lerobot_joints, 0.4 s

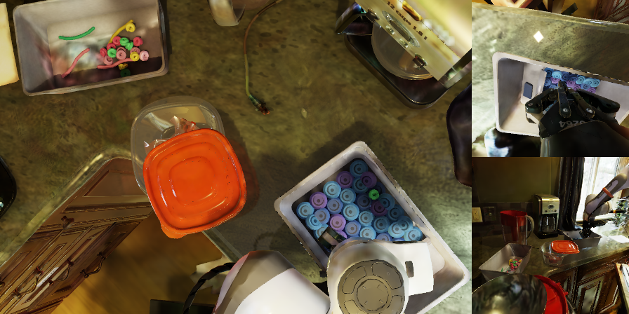R joints -16 -4 -20 -147 -1 144 1, 364 -262 45, 0 1 -100, 58 81 1, 5. Camera 468 -213 999, 5 16 -99, 6 -99 -16
{"j1.pos": -16.1, "j2.pos": -4.2, "j3.pos": -19.9, "j4.pos": -146.8, "j5.pos": -1.1, "j6.pos": 144.2, "j7.pos": 0.9, "grip.pos": 5}

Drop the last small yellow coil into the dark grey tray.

{"j1.pos": -14.8, "j2.pos": -12.3, "j3.pos": -16.7, "j4.pos": -140.3, "j5.pos": -4.2, "j6.pos": 129.8, "j7.pos": 7.9, "grip.pos": 0}
